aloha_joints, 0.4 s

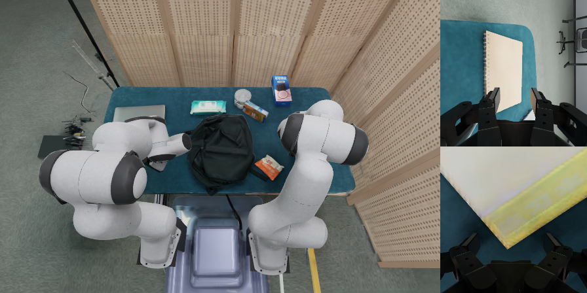R joints -9 22 -10 -138 12 159 54, 459 -427 13, 0 0 -100, -78 63 1, 85. L joints -4 -9 -1 -165 68 121 82, 306 382 131, -1 80 -60, 13 60 79, 42. Camera -128 -40 1134, 46 3 -89, 5 -100 -1
[-0.073, -0.162, -0.016, -2.872, 1.181, 2.117, 1.428, 0.49, -0.166, 0.387, -0.177, -2.403, 0.204, 2.773, 0.944, 1.00]

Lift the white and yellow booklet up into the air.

[-0.073, -0.162, -0.016, -2.872, 1.181, 2.117, 1.428, 0.49, -0.165, 0.387, -0.182, -2.403, 0.189, 2.773, 0.948, 1.00]
